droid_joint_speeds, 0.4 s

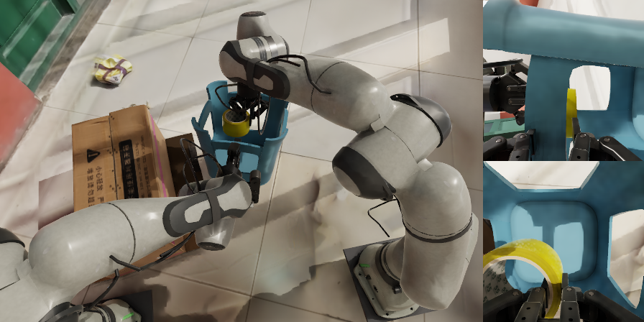R joints 44 33 -23 -85 27 98 36, 535 -107 312, -33 11 -94, -37 -93 2, 15. L joints -85 12 26 -132 125 137 -63, 430 -53 341, 88 -35 -31, -28 12 -95, 39. Camera -1 -12 1166, 42 -5 -91, -19 -98 -4

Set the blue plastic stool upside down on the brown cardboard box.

[0.06, 0.03, 0.03, -0.26, 0.05, 0.28, -0.05, 1.00, 0.00, 0.00, 0.00, 0.00, 0.00, 0.00, 0.00, 1.00]
